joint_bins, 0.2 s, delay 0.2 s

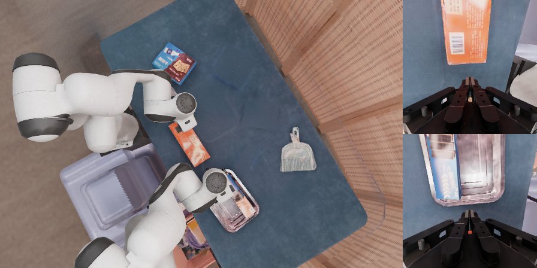R joints 5 -15 24 -170 15 156 49, 292 -118 91, 0 0 -100, -98 -17 0, 1. L joints -15 -21 1 -174 8 140 15, 240 202 93, -19 13 -97, -97 -17 16, 1. Camera 272 -45 1383, 4 9 -99, 92 -39 0

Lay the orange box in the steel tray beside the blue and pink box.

130 128 131 129 129 128 133 1 131 126 130 127 130 126 131 0
